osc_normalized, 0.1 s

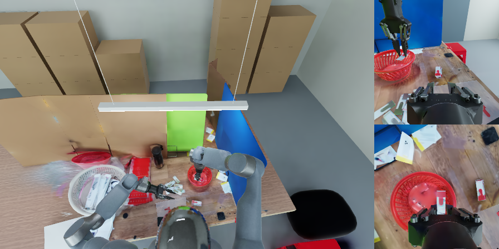R 535 -65 93, 0 0 -100, -96 28 0, 21. L 410 93 90, -8 -88 -47, -100 9 0, 33. Camera -73 -11 1296, 68 3 -73, 4 -100 0

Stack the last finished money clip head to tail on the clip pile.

[-0.092, 0.009, 0.010, 0.006, 0.005, 0.022, 1.00, 0.000, 0.000, 0.000, 0.000, 0.000, 0.000, 0.35]
